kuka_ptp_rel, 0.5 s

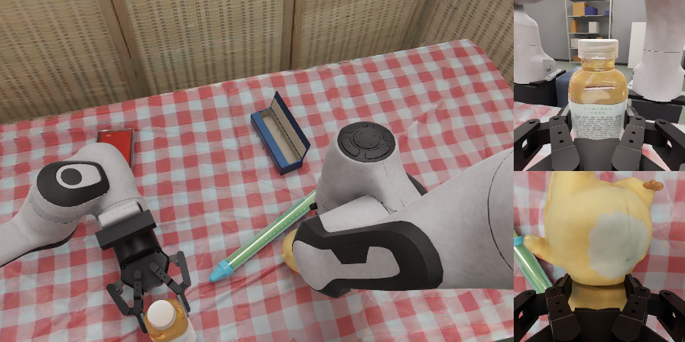R joints -1 1 13 -156 -1 157 56, 398 -165 82, 1 0 -100, -100 -3 -1, 59. L joints 55 79 -64 -106 17 70 78, 319 138 104, -96 -26 -14, -26 97 1, 52. Camera 117 31 867, 50 -11 -86, -22 -98 0

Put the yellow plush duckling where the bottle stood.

R: PTP_REL {A1 0.20, A2 0.44, A3 0.17, A4 0.63, A5 -0.29, A6 -0.26, A7 0.59}
R: GRIP(26.4)
L: PTP_REL {A1 -0.06, A2 -0.40, A3 0.16, A4 -0.11, A5 -0.20, A6 0.00, A7 0.27}
L: GRIP(20.0)
